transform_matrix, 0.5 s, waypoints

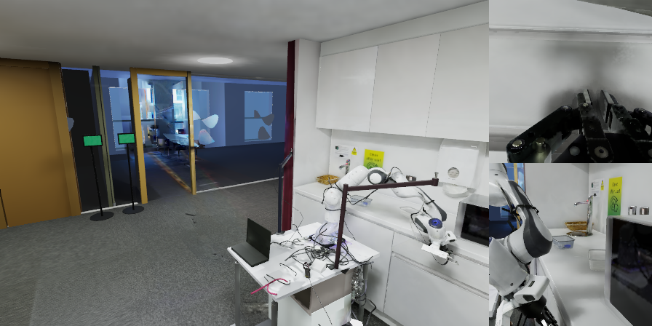R 399 -567 -89, 57 4 -82, -8 100 0, 17. Camera -1462 -1264 862, 47 85 -22, 87 -49 0
matrix: -0.820 -0.081 0.567 0.399 -0.070 0.997 0.042 -0.567 -0.568 -0.005 -0.823 -0.089; gripper: 0.017

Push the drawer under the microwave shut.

matrix: -0.817 -0.078 0.572 0.368 -0.063 0.997 0.046 -0.554 -0.574 0.001 -0.819 -0.072; gripper: 0.018
